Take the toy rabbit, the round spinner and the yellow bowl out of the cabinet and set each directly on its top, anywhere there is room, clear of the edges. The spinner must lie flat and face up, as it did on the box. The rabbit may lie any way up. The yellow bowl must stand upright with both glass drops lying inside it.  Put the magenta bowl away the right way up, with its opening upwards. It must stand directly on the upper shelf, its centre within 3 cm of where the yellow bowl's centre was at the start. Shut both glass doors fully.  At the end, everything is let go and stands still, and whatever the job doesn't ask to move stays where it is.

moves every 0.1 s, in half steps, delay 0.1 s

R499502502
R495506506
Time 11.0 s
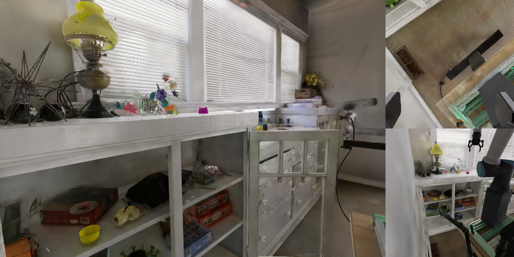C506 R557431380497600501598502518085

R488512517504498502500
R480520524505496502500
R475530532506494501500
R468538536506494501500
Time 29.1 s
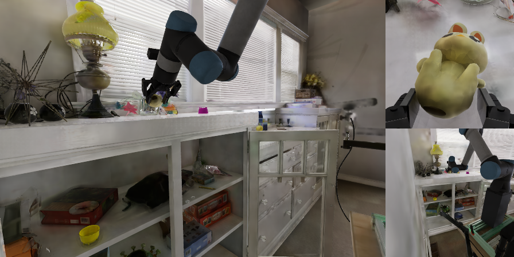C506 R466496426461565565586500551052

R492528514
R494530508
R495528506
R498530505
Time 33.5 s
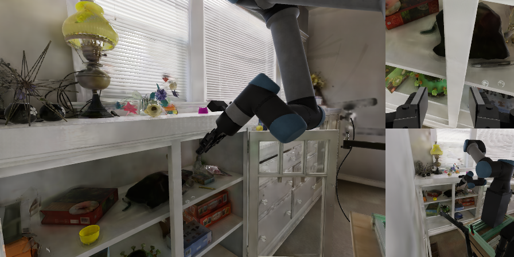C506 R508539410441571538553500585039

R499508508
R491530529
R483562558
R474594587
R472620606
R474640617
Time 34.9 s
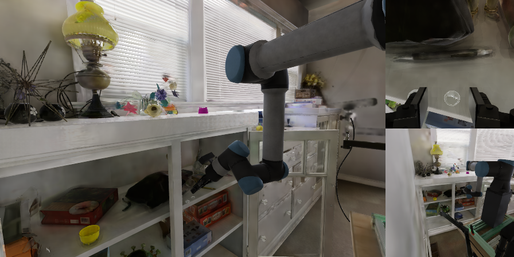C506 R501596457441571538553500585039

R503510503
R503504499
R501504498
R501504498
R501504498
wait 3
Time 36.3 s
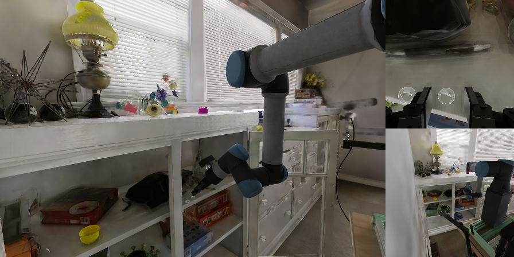C506 R501598457441571538553500585031

R496504500
R496506500
R496504500
R496504500
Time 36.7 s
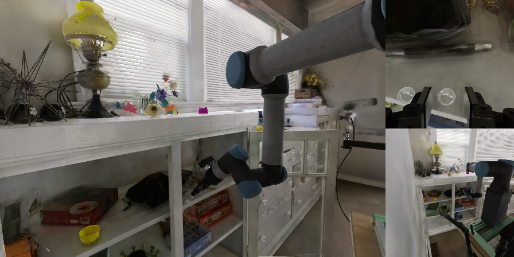C506 R501599458440571538553500585031

R494504499
R496506500
R494506499
R496506500
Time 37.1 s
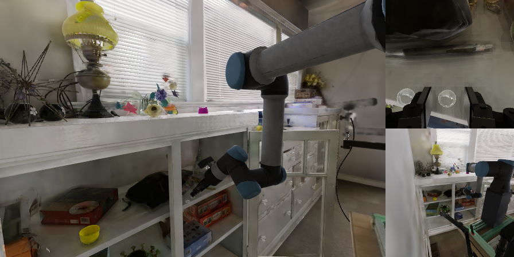C506 R500600458440571538553500585031

R496504498
R496504500
R496504500
R494506499
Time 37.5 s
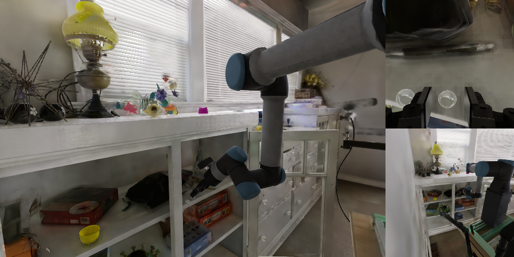C506 R500600458440571538553500585031

R496506498
R495504498
R496504500
R494504499
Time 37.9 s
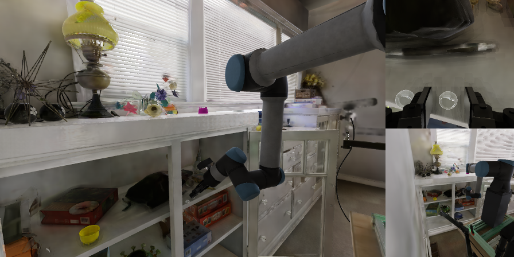C506 R499601458440571538553500585031

R496506500
R496504498
R498504499
hold
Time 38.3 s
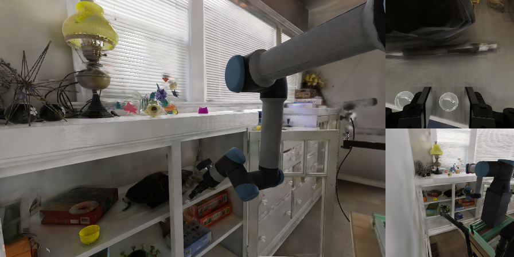C506 R499602458440571538553500585031

R498504499
R496504498
R496504498
R498504499
hold
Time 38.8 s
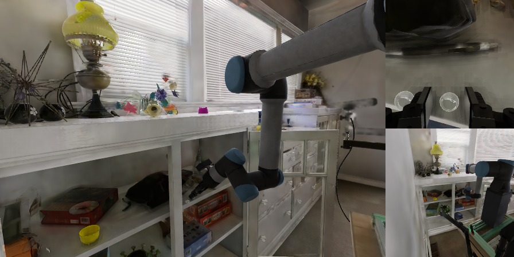C506 R498602458440571538553500585031

R499504497
hold
R498504499
R500500500
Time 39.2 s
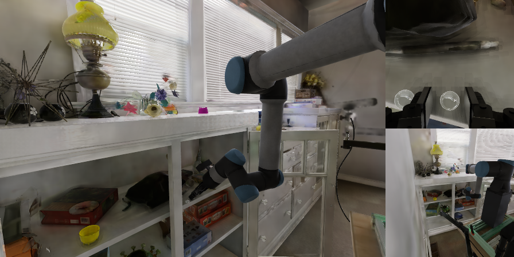C506 R498603458440571538553500585031

hold
R497498503
R497500503
hold
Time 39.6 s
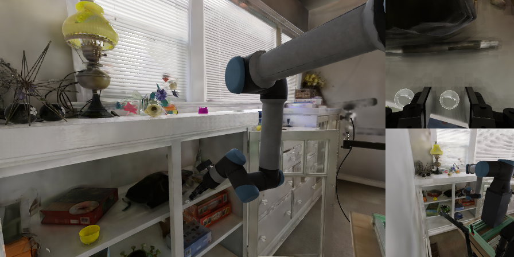C506 R498603458440571538553500585031

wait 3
R498498499
R498496499
R498496499500500500469
R498496499500500500469
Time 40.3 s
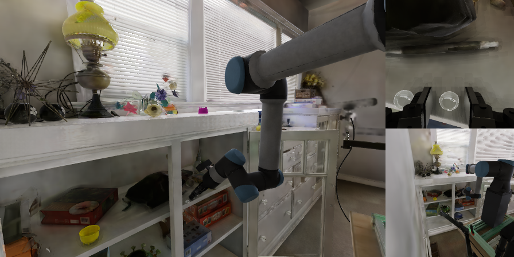C506 R498603458441571538553500585030

R497496501500500500470
R499494502500500500484
R498494504500500500483
R500494500500500500483
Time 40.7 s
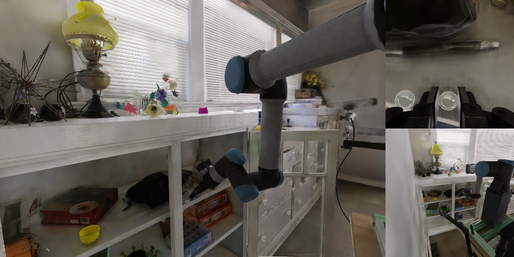C506 R499603458441571537553500585017

R498494504
R498494504
R498494504
R498494504
R498496504
R498496504
R517460490
R537422477
R549400450
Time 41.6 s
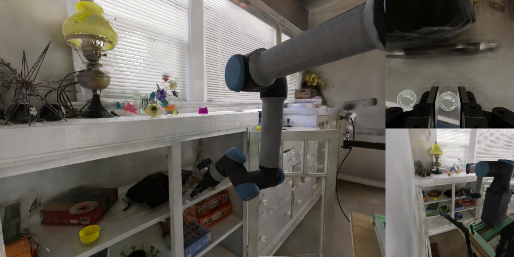C506 R501597456441571537553500585017

R544406436
R516418415
R489424407
R466430399502498501490
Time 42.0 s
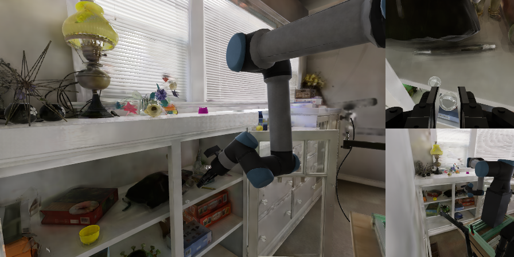C506 R505581442441571537553500585017

R464432399
R463432398
R463432398
R463432398501500503490
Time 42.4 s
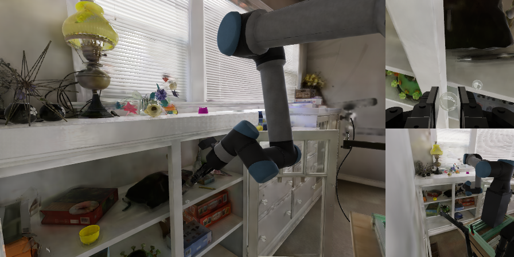C506 R499569424440571537553500585017

R463432398
R475456434
R489480471
hold
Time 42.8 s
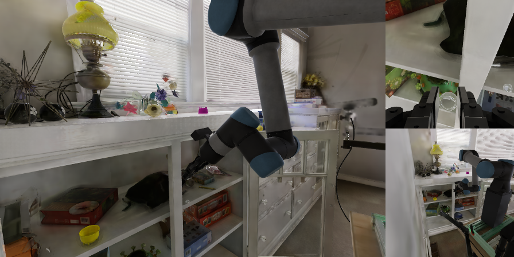C506 R494561411440570538553500585017

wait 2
R493504501
R474518504500498500490
R447536505502496501490
R420556503
R393568500502496501490
